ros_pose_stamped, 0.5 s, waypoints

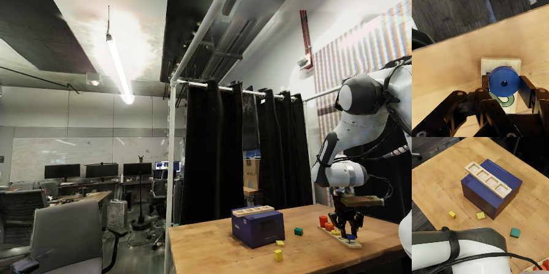R 391 -348 44, -2 -1 -100, 44 90 -2, 37. Camera -67 520 395, 90 -41 14, -41 -91 -4
pose: {position: {x: 0.3912, y: -0.3476, z: 0.0435}, orientation: {x: -0.227, y: -0.974, z: 0.006, w: 0.010}}
gripper: {position: 0.0366}

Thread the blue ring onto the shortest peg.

pose: {position: {x: 0.3931, y: -0.3484, z: 0.0415}, orientation: {x: -0.225, y: -0.974, z: -0.001, w: 0.000}}
gripper: {position: 0.0000}
